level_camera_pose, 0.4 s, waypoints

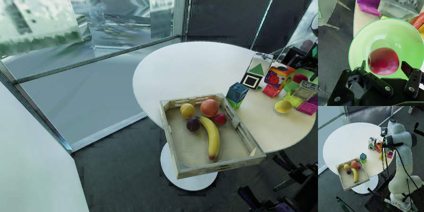R 677 440 609, -1 100 -1, -92 0 39, 87. Camera 503, 0 72 69, 100 0 0
R669610402499600499408500539087

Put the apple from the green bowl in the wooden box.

R669616402500600500411500545087
